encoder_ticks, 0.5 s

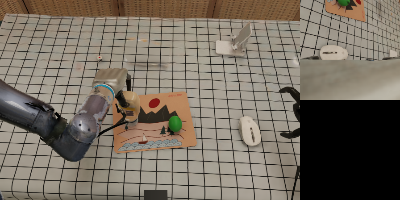R joints 11 -74 3 -86 -88 82 1, 360 -338 168, 35 60 -72, 88 6 48, 104, tips -21 72 137, -29 161 139, -36 80 97, -44 81 71, -62 81 66. L joints -64 -87 -24 -116 -2 81 56, 406 89 146, -2 -40 -91, 100 -4 0, 36, tips 1 95 121, 19 125 146, 22 76 85, 36 80 71, 53 80 66. Camera -23 2 845, 52 3 -85, 4 -100 -1
2172,1203,2081,1068,1052,2983,2063,104,-21,72,137,-29,161,139,-36,80,97,-44,81,71,-62,81,66,1315,1058,1773,731,2025,2968,2688,36,1,95,121,19,125,146,22,76,85,36,80,71,53,80,66

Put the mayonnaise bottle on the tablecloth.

2172,1203,2081,1068,1052,2983,2063,104,-21,72,137,-29,161,139,-36,80,97,-44,81,71,-62,81,66,1298,1098,1744,691,1980,2979,2700,0,1,95,121,19,125,146,22,76,85,36,80,71,53,80,66
